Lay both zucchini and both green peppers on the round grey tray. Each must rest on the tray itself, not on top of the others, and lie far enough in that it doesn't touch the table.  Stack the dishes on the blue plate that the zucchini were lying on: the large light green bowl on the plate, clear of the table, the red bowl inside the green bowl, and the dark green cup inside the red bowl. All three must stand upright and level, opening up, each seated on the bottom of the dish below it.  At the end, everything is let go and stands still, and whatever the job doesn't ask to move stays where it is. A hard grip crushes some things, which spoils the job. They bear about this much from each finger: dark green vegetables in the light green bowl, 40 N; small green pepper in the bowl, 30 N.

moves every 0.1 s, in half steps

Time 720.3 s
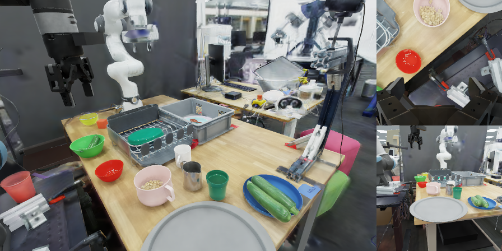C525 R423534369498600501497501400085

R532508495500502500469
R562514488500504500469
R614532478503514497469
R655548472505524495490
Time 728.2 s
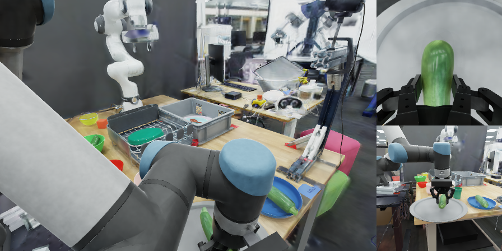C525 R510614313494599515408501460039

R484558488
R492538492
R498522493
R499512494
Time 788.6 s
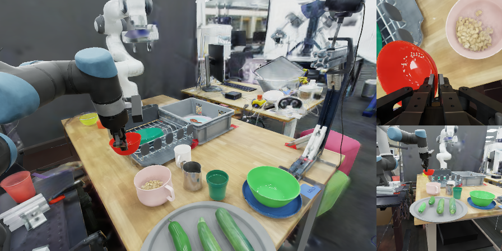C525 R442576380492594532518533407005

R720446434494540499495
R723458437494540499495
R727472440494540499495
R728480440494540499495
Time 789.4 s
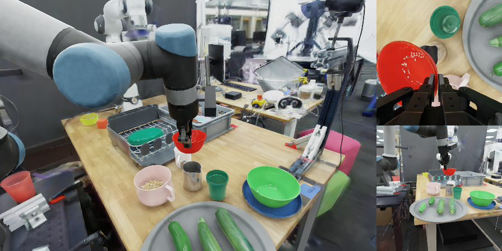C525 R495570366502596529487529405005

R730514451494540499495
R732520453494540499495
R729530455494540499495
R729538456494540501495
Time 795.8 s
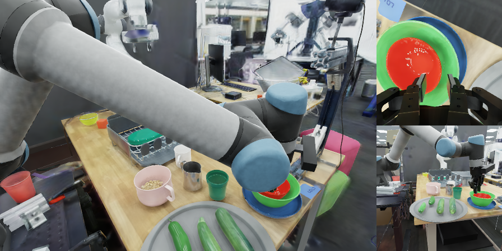C525 R551599354510597520457522412036

R371358541476500513540
R338372566472500514540
R317416585472500514531
R305456599470500515530
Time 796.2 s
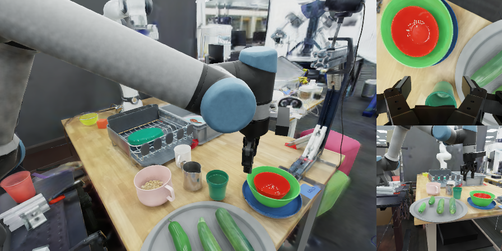C525 R534584361505599510456511411075

R335508586476500513517
R370546569481500510500
R415550545488500505500
R448540527493500502500
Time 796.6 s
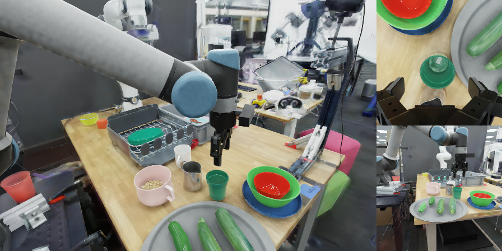C525 R517586370500600501456501410085

R472524514
R486512509
R493506504
R495502503
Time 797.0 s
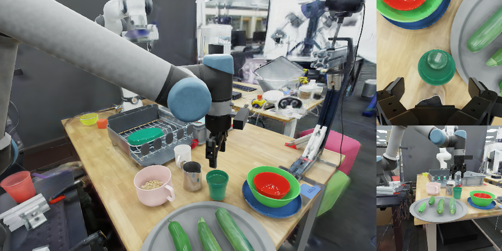C525 R515588371500600500456500410085

R497502503
hold
hold
hold
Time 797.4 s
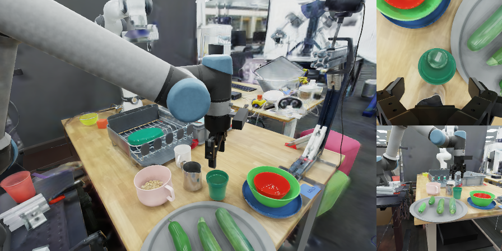C525 R515589371500600500456500410085

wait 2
R502520500
R502542500
R502570500
R500594500
R498596500
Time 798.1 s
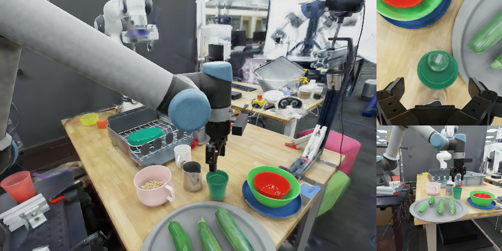C525 R515594371501600500456501410085

R498592500
R498580500
R498568500
R496562499
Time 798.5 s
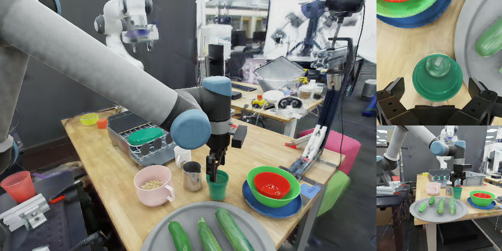C525 R515603371501600500456501410085

R496558499
R496544499
R496534499
R498524500
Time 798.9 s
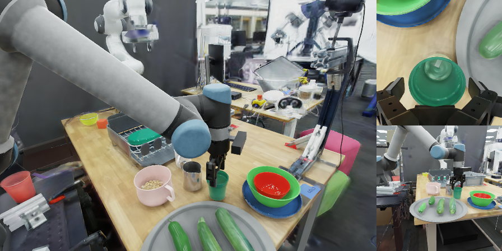C525 R515608371501600500456501410085

R498516500
R498514500500500502460
R496512499500500502460
R498510500500500502460
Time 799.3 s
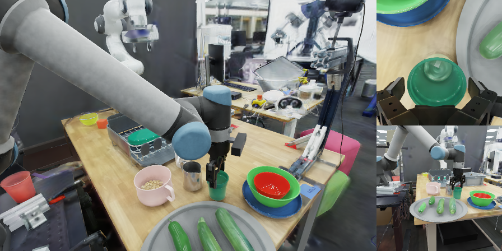C525 R515609371501600500456500410079

R498506500
R498498500500500502460
R498498500500500502460
R498498500500500502460
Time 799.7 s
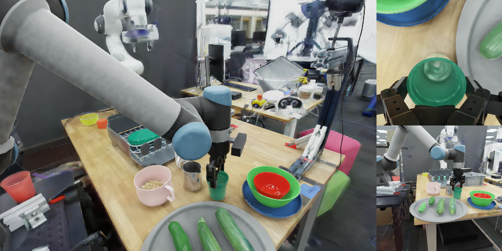C525 R515609371500600500456500410073

hold
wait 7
R500480500
R500460500
R509424498
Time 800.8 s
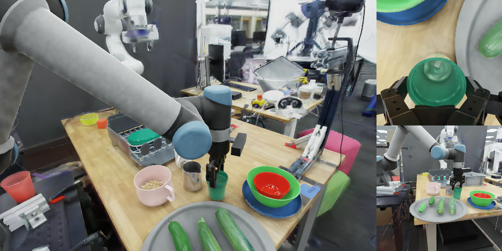C525 R514608371499600500456500410073

R521390499
R552360496
R582340493
R616340489
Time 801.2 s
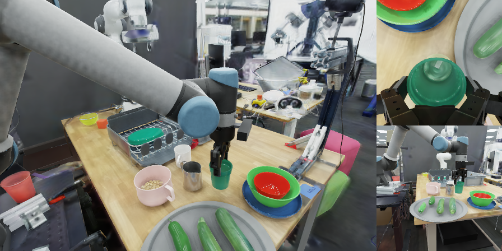C525 R519595371499600500456499410073

R640344484
R665368480
R680392478
R682442478
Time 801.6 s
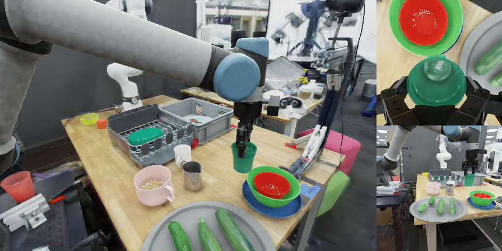C525 R538579370499600500456500410073

R678484477
R639526480
R603554484
R562550488
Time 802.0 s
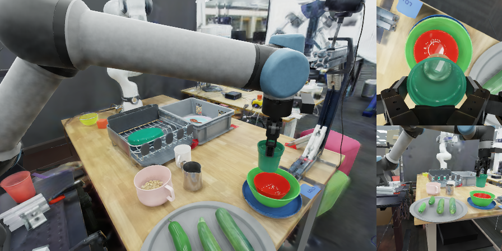C525 R555580368500600500456500410073

R537536490
R520520493
R512508495
R508500494
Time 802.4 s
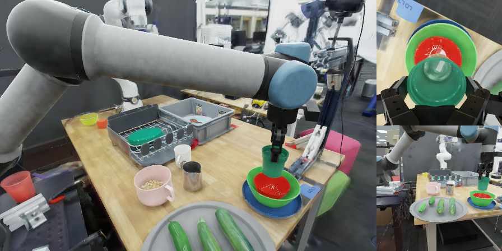C525 R558585368499600500456500410073

R505498495
R505496495
R503496497
R503496497
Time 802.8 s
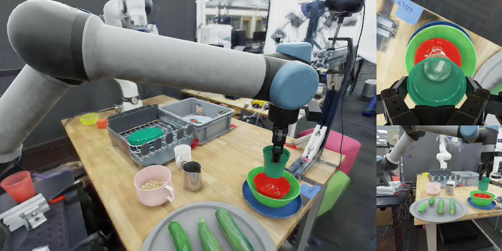C525 R559584367500600500456500410073

hold
hold
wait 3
R498524501
R497546503
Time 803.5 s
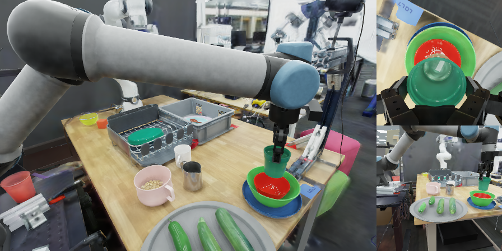C525 R559584367500600500456500410073

R497574503
R497596503
R497600503
R495596503
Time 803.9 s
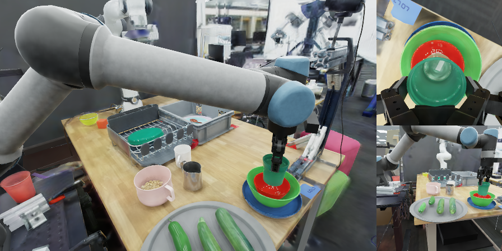C525 R559594367500600500456500410073

R495582503
R495568503
R495558503
R495550503
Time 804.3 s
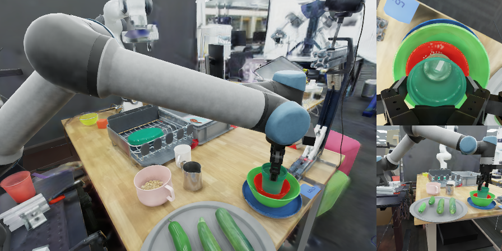C525 R559602367500600500456500410073

R495538503
R495528503
R495518503
R495512503
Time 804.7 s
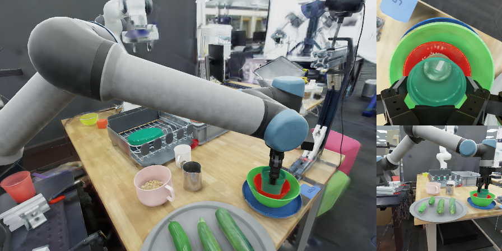C525 R559605367500600500456500410073

R497508503
R497504503
hold
hold
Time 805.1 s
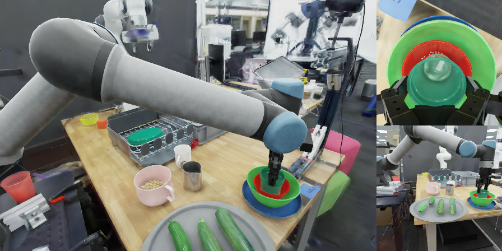C525 R559606367500600500456500410073

hold
hold
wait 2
R500498498500500500514
R500498498500500500512
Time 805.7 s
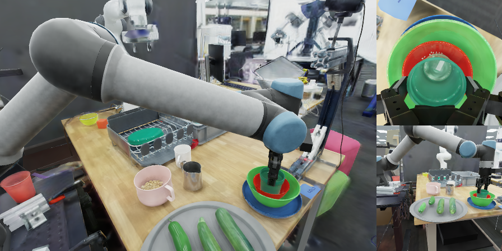C525 R559606367500600500456500410073

R500498498500500500512
R500498498500500500512
R502498499500500500508
hold
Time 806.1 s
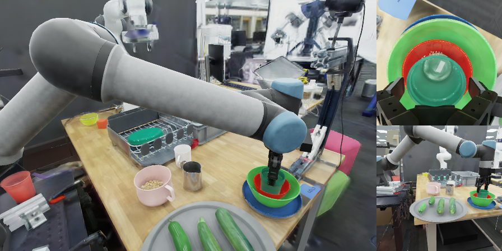C525 R559606367499600500456500410085

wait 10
R498474500
R498446500
R485394494
R472346489
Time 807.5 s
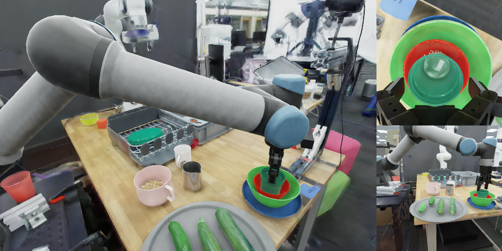C525 R558601367499600500456499410085

R459332484
R449332481
R456372485
R465412490
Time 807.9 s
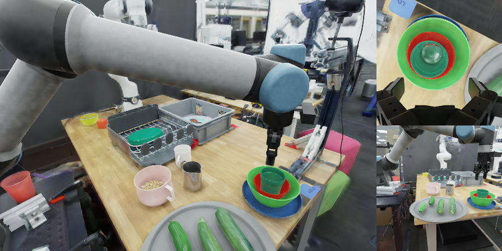C525 R554583365499600500456500410085

R479448495
R486470497
R492482498
R494486499
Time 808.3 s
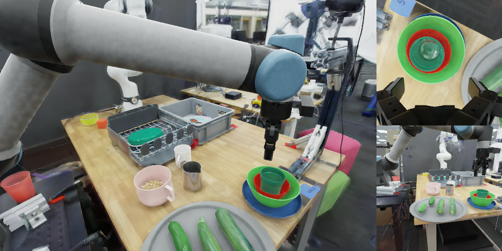C525 R552579364499600500456500410085

R496490499
R498492500
hold
hold
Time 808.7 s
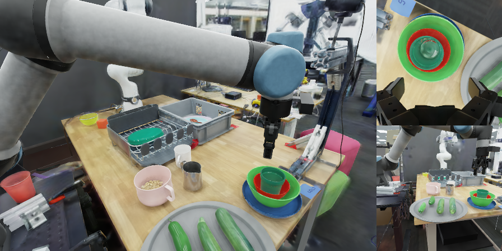C525 R551578364500600500456500410085

hold
hold
hold
hold
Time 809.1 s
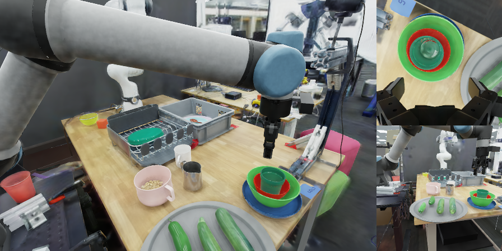C525 R551578364500600500456500410085

hold
hold
hold
hold
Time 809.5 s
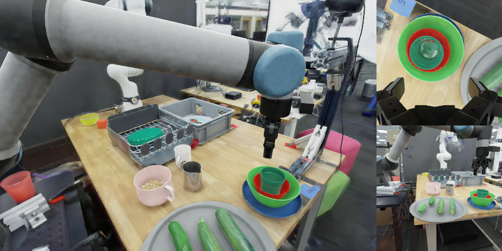C525 R551578364500600500456500410085

hold
hold
hold
hold
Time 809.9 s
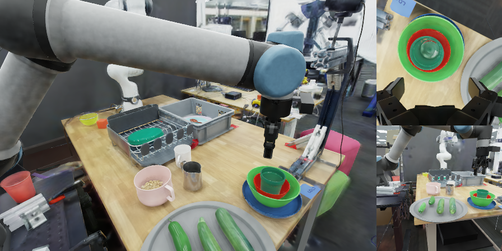C525 R551578364500600500456500410085

hold
hold
hold
hold
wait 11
done
